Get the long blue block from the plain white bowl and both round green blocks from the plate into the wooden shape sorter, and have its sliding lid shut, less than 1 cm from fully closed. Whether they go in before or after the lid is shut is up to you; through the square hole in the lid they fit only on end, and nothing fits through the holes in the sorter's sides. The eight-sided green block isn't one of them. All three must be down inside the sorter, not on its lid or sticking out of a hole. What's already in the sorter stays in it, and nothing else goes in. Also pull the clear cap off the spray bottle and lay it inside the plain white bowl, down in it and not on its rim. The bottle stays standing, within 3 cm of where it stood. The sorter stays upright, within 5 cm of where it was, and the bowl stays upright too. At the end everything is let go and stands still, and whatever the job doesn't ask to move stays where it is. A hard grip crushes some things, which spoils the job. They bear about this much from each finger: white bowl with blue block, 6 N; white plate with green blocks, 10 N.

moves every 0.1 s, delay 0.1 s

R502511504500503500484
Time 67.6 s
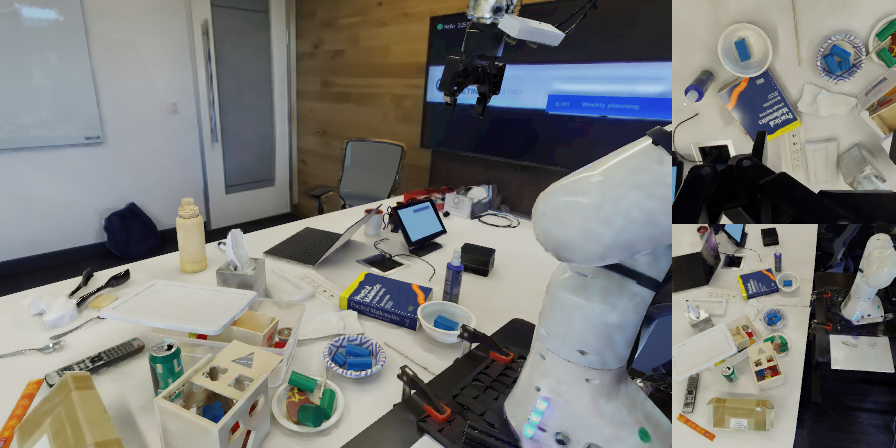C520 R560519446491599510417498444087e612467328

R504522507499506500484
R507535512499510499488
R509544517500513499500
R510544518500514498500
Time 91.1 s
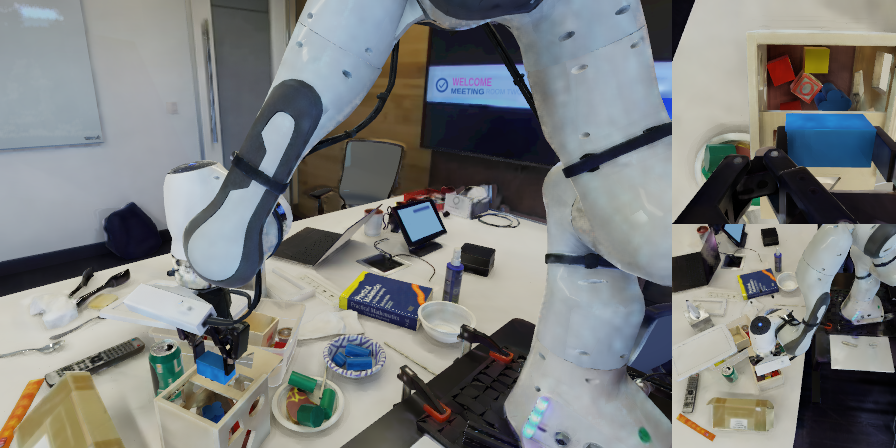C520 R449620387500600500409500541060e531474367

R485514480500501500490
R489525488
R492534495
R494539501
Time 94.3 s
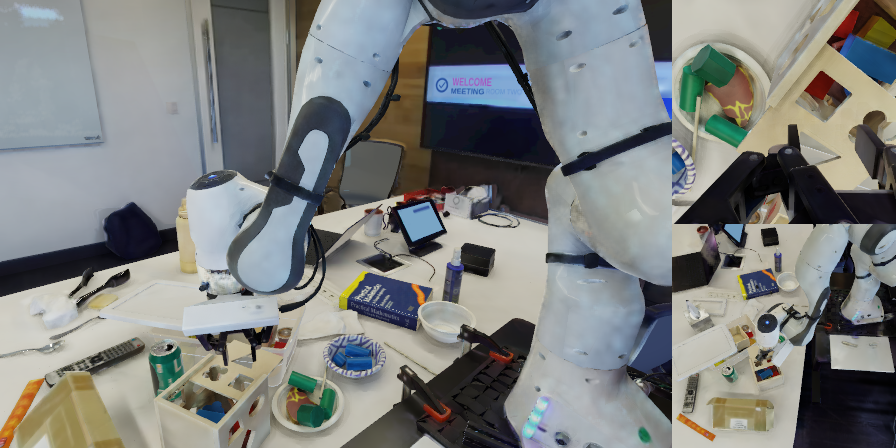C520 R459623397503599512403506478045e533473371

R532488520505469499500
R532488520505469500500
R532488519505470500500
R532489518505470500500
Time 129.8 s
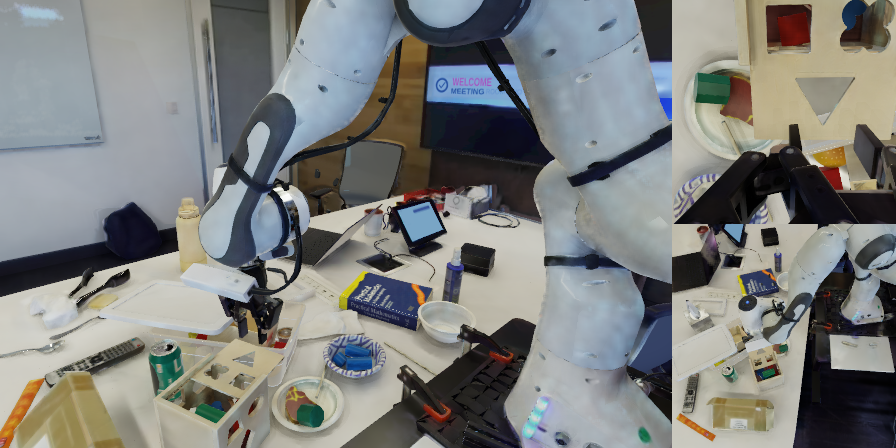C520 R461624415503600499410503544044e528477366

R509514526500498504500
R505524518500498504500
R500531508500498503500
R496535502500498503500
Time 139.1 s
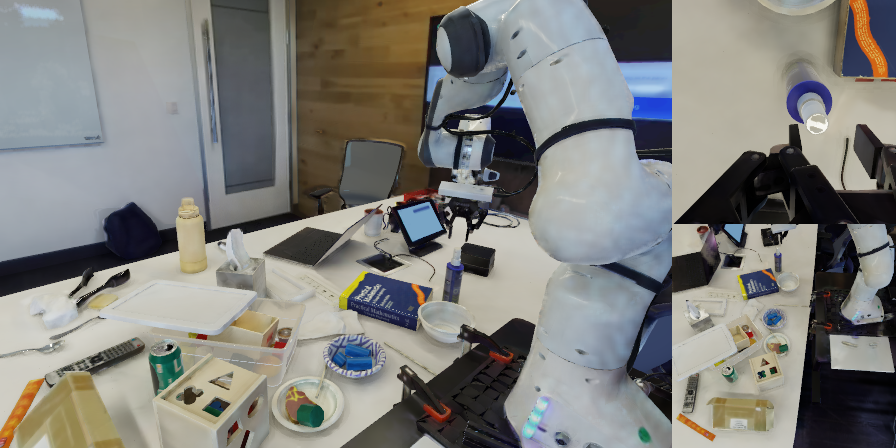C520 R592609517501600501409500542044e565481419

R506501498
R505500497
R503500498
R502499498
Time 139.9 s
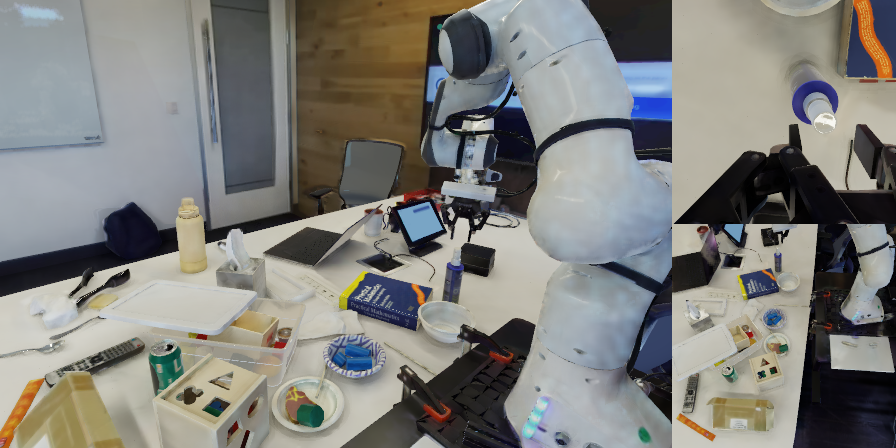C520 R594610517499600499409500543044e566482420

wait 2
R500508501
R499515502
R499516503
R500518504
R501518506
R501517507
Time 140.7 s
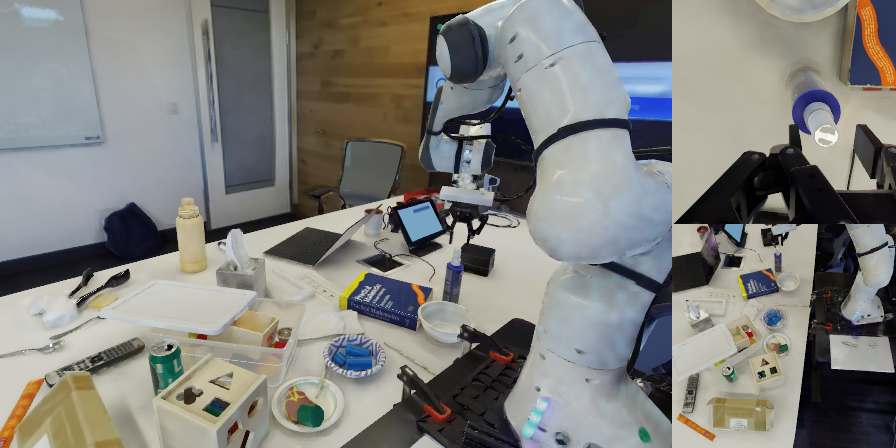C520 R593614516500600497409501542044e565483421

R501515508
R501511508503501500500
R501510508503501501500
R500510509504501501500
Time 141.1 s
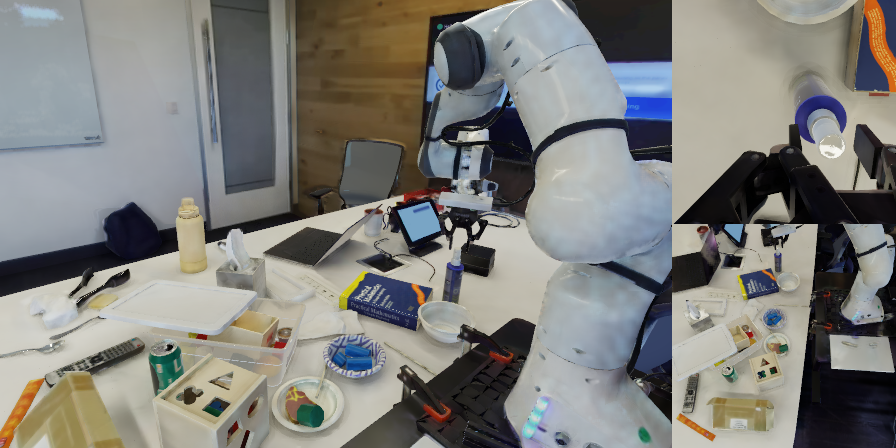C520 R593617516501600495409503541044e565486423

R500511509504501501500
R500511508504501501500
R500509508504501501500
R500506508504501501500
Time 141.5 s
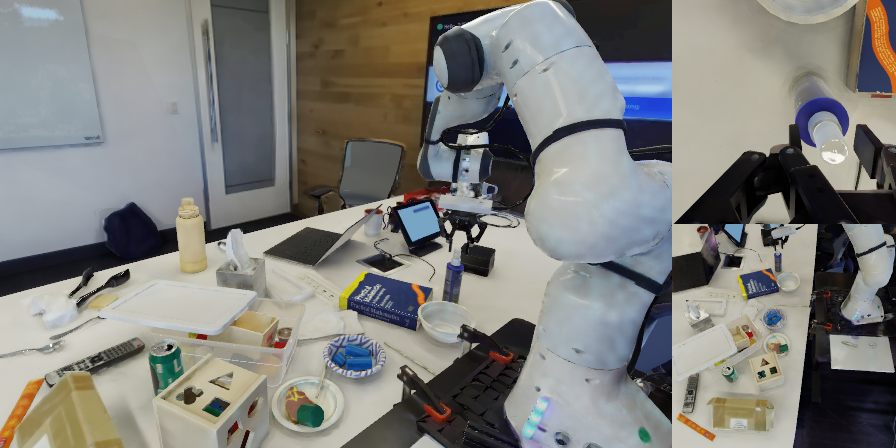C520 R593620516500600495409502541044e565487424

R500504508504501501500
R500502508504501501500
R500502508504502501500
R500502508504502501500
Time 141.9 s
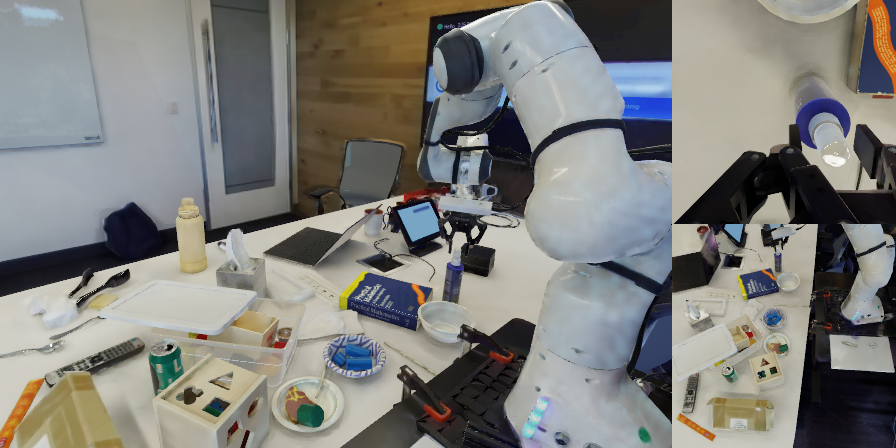C520 R593620516500600495409502541044e565487424

R500502506503501500500
R500502504
R500502502
hold
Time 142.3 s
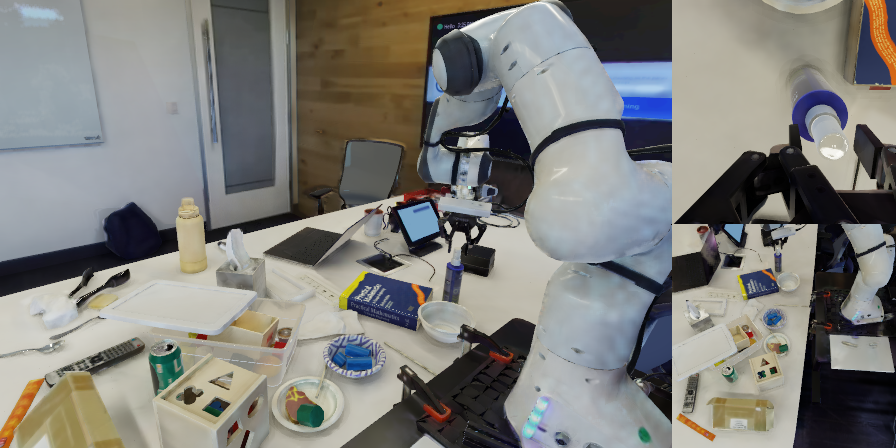C520 R593621518500600498409501542044e565488425

hold
hold
hold
R500499499500500500460
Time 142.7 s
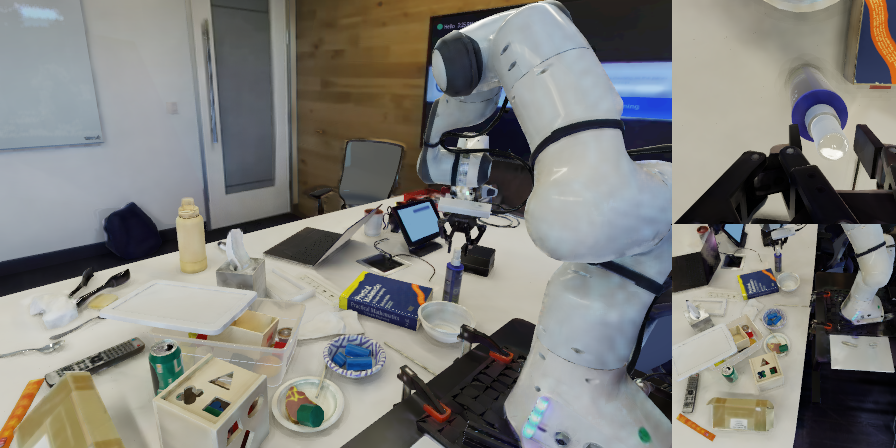C520 R593621518500600499409501542044e565488425

R500499499500500500460
R500500499500500500460
R500500499500500500469
R500500499500500500478
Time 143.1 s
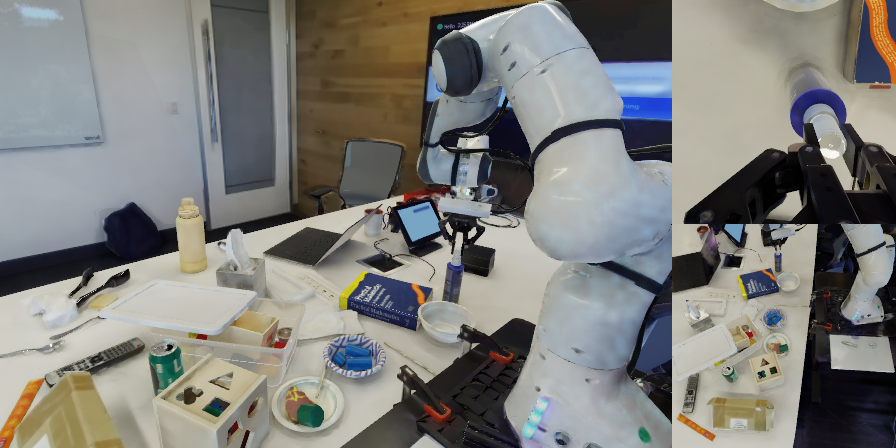C520 R593621518500600499409501542022e565488425

R500500499500500500477
R500497499500500500477
R500494499
R500491499
R500488499
R500483499
R500479498
R499474497
R499470496
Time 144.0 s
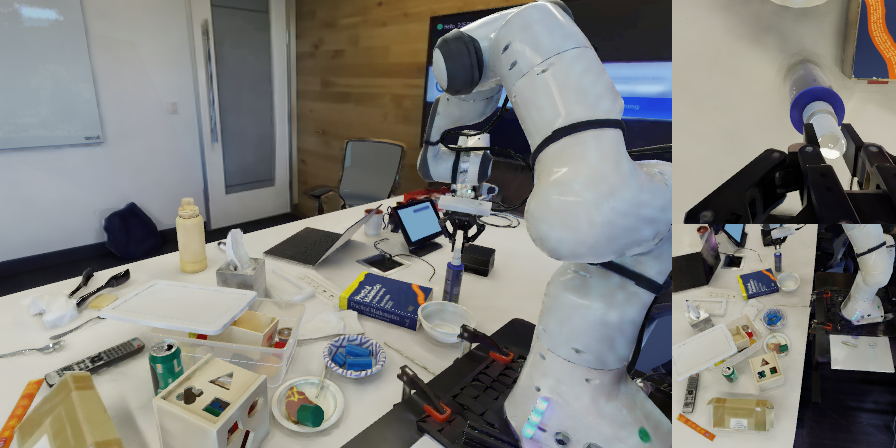C520 R594619519500600500410500543022e565487424

R498468493
R499467490497500500490
R499474488496500500490
R500482487496500499490
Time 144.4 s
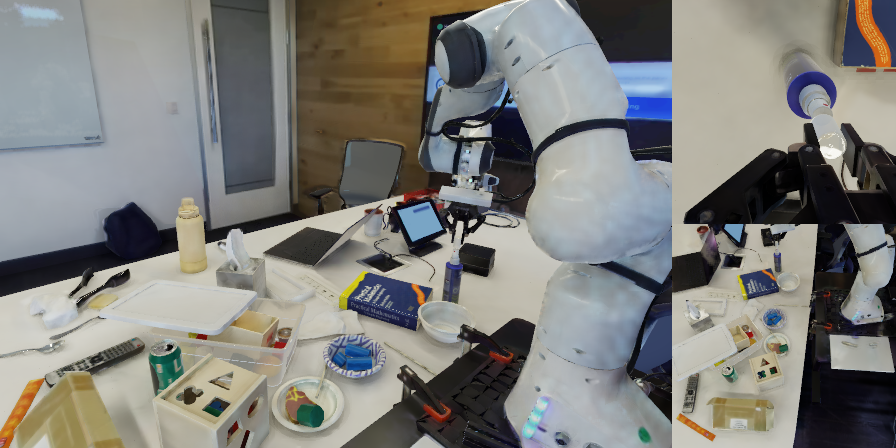C520 R593612521499600502409498542022e565485422

R500489486496500499490
R501493485496500498490
R501495485496500498490
R501494486496500498490
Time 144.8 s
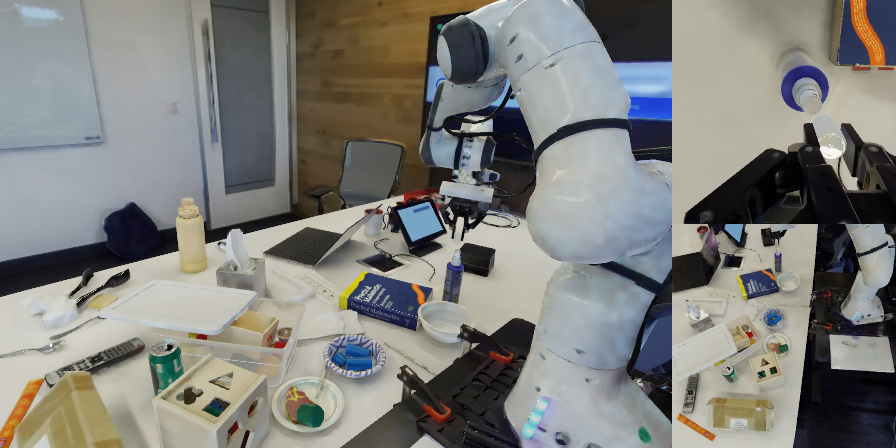C520 R593610521499600502409498542022e566483421

R500494488497501499490
R499494492
R499496495
R500498498
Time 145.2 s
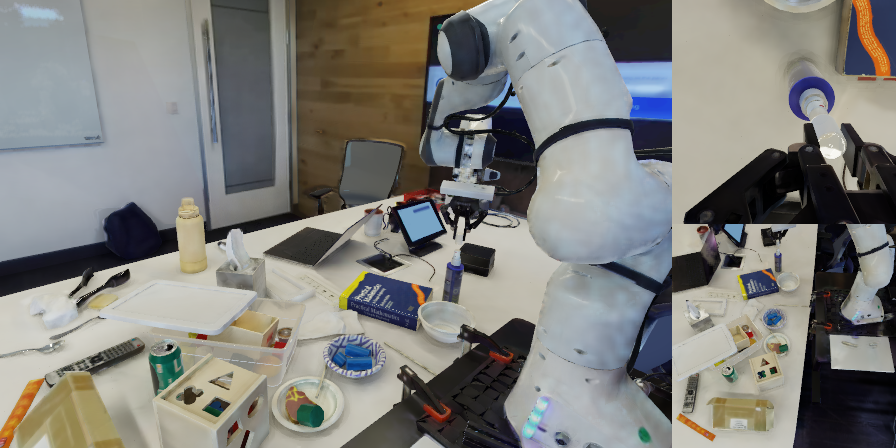C520 R593609518500600499409500542022e565482420

hold
R501502501
R500502502
R500502502
R500502502
R500501502
R500501502
R500501502
R500501502
R496501491
R492501480
R487501466
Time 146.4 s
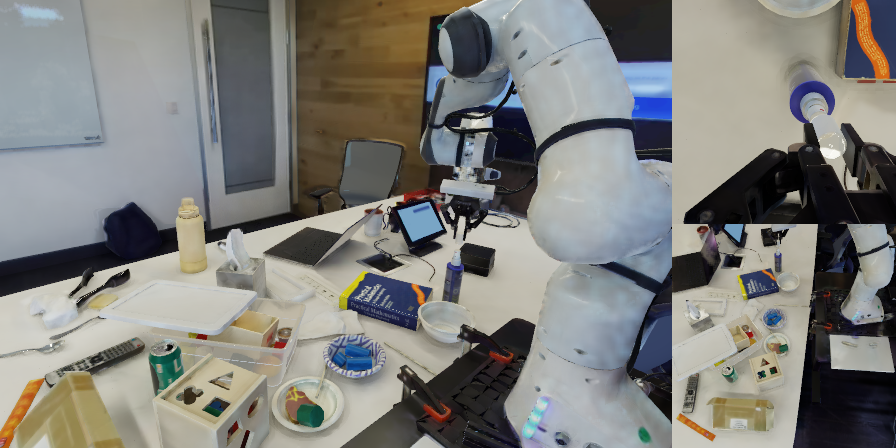C520 R593609516500600498409501542022e565480419

R485499457
R485496455
R484495452
R484495451
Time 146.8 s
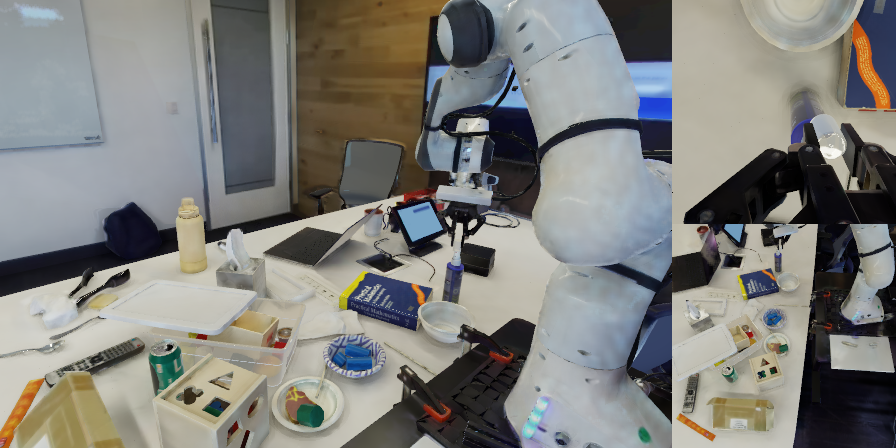C520 R588611507501600497409502542022e563477414

R486496453
R486502453
R486507453
R487510457
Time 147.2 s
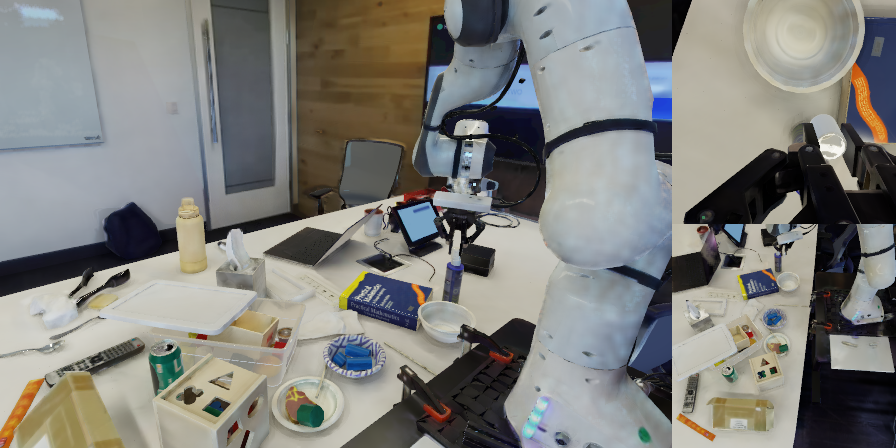C520 R583612494500600497409502542022e563471407

R489519462
R490526468
R491529474503501501490
R493536483503501501490
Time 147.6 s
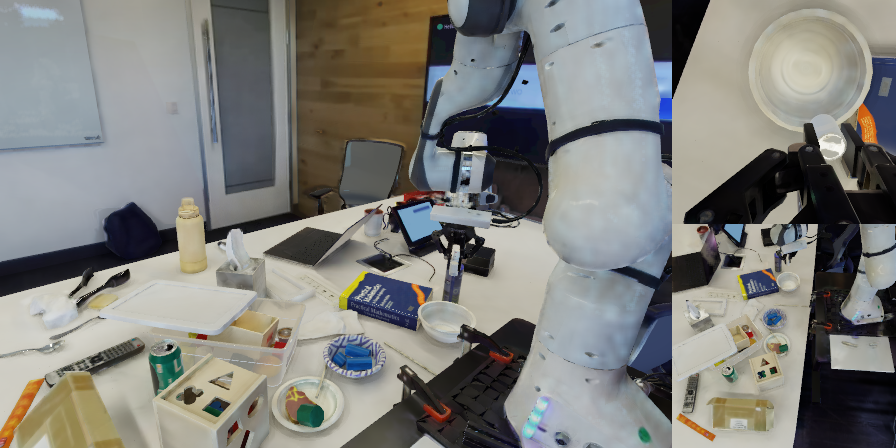C520 R579618482501600496409503542022e563469404

R498543491503500501490
R503545497
R507550501
R508552504
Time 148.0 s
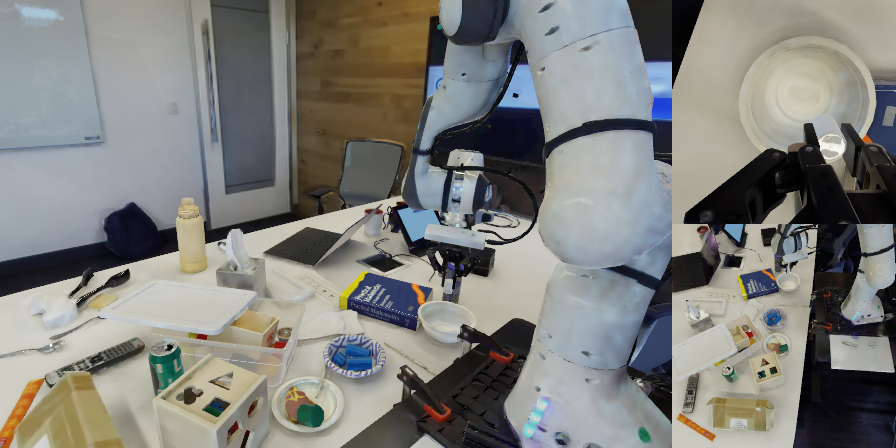C520 R576628477500600497410501543022e561473409

R507550508
R506552510
R506553510
R505548510
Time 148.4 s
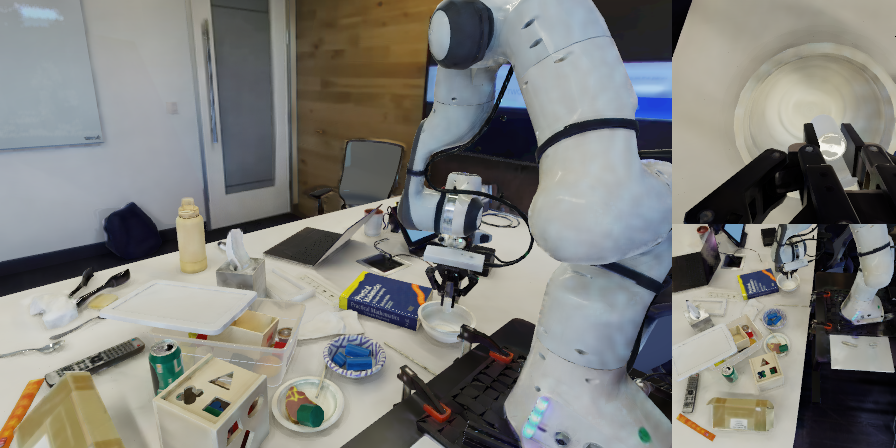C520 R577642476500600497410501543022e560482418

R506543510
R506538510
R505531509
R505527509
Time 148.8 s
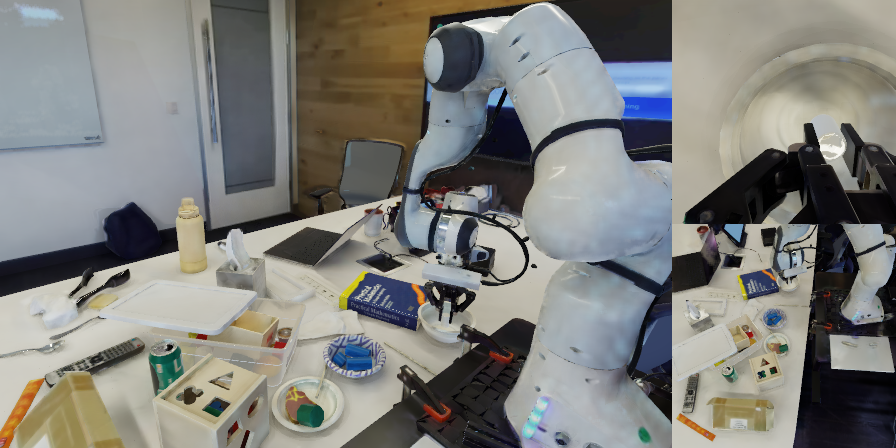C520 R577653476500600496410502543022e561490425

R505519508
R505512507
R504507507
R504504506
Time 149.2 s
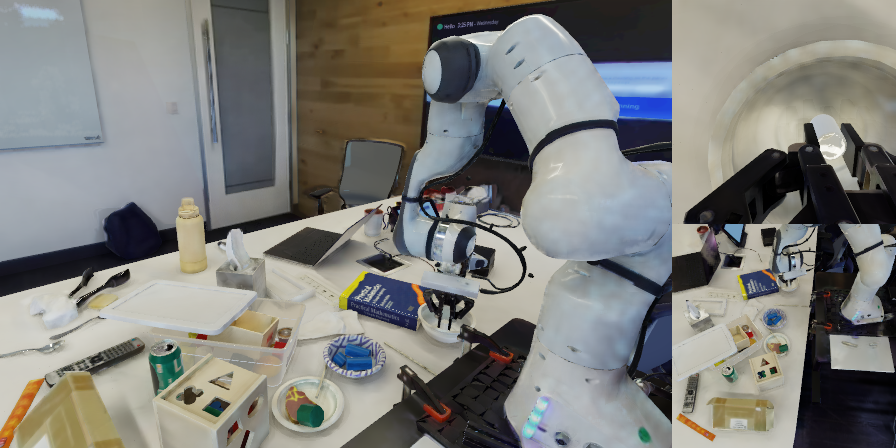C520 R577658477500600496410502543022e562494428

R504503506503500500518
R505504505503500500518
R505504504502499500518e509503505
R504504502501499500510
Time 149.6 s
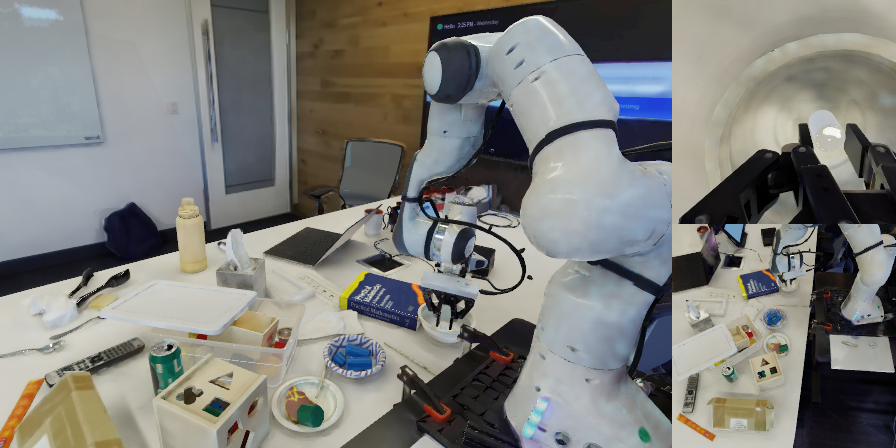C520 R577658478500600498410501543034e562495429

R502493501
R501482501
R499464500
R498448499
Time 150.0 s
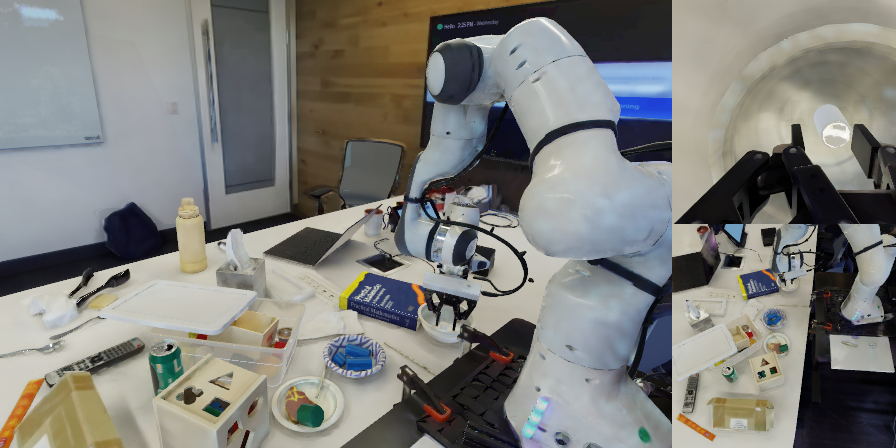C520 R579658479500600499410500543040e564494429

R497435494499499500540
R494428488497500501540
R492427484496501502540
R492430481496502502535
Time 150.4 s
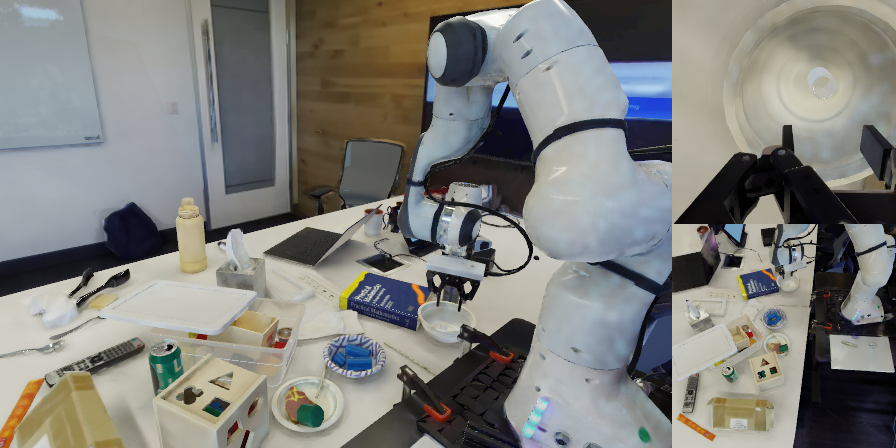C520 R580644483501600502409500541057e562486422

R492443479496503502526
R493456478496503501516
R494473478495502501508
R495484479495502501500
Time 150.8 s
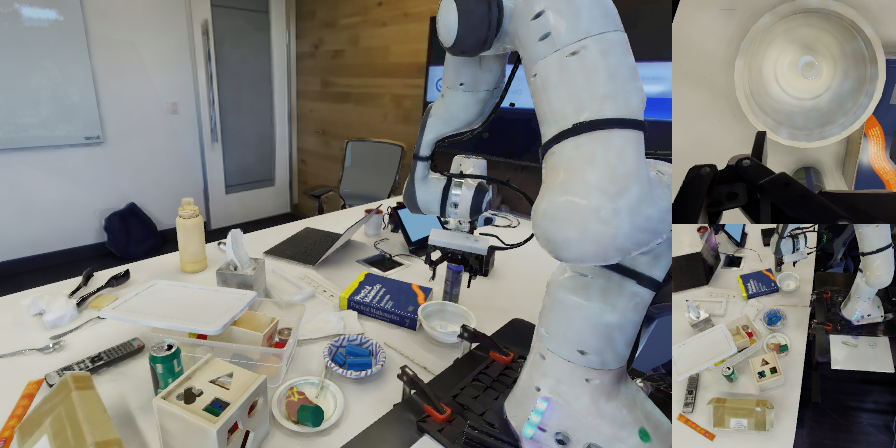C520 R579629483500600503409499541087e562476412

R495491481495502500500
R496494483496502500500
R496494484496502500500
R495494485496503500500
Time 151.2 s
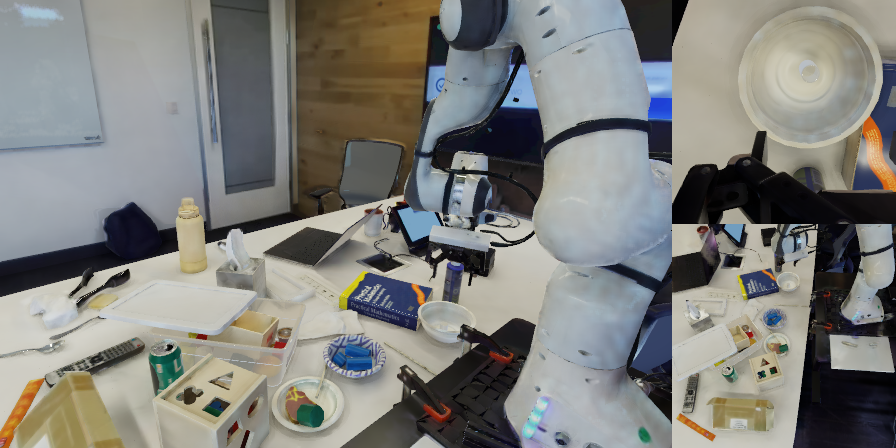C520 R579628482500600502409500540087e562474410

R496493487497503501500
R496494492
R498495495
R500497498
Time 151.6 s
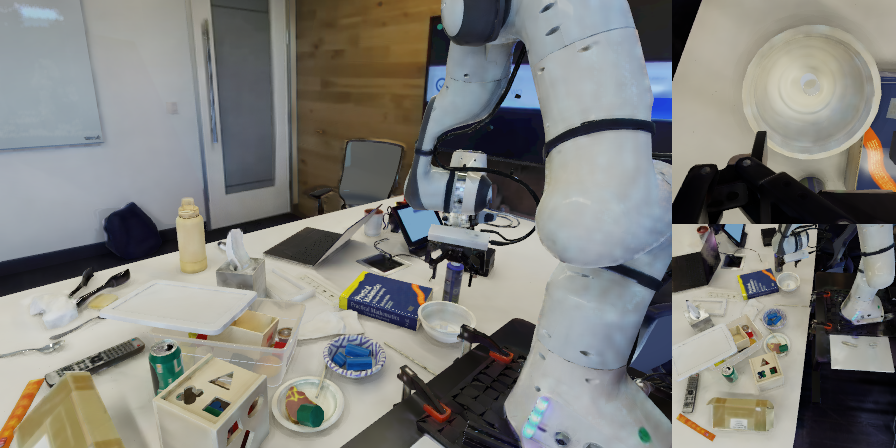C520 R578626478500600499409500542087e562472408

hold
hold
R500502502
R500502502
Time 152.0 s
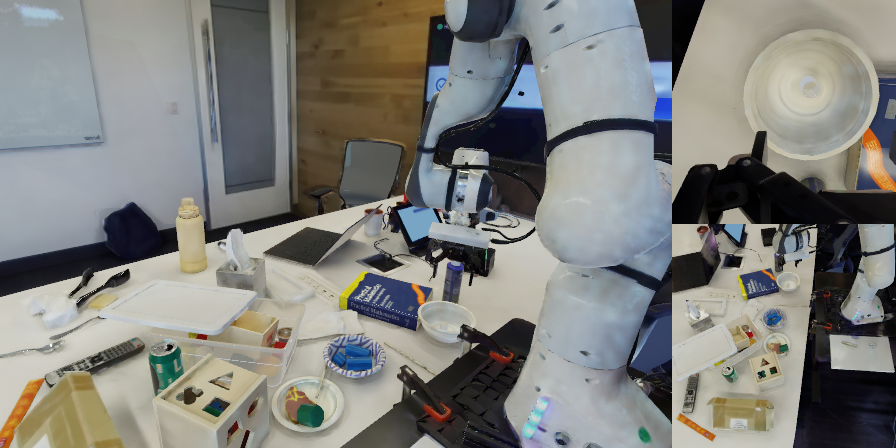C520 R578625478499600499410500543087e563471407

R500502502
R500502502
R500502502
R500502502
R500502502
R500502502
R500502502
R500502502
R500502502
R500502502
R500502501
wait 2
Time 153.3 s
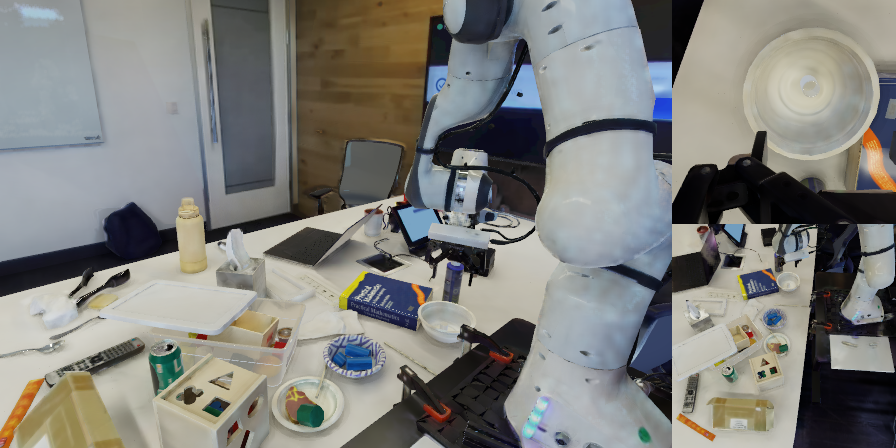C520 R578626478500600499410500543087e563472407

hold
hold
hold
hold
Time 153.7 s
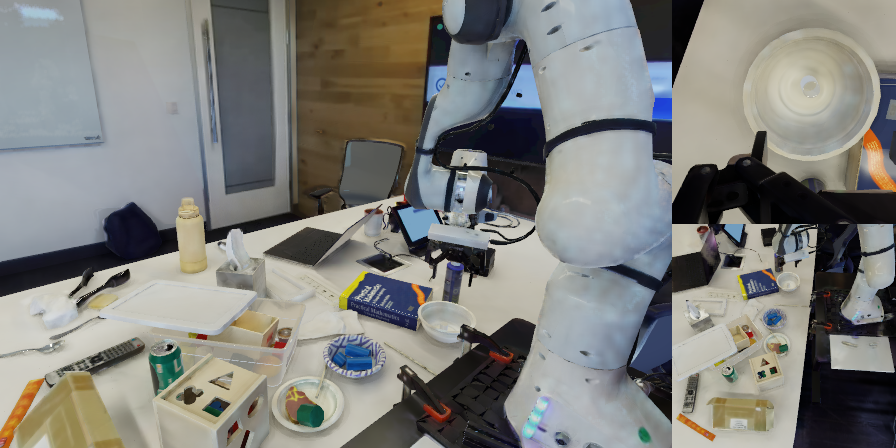C520 R578626478500600498409500543087e563472408

done
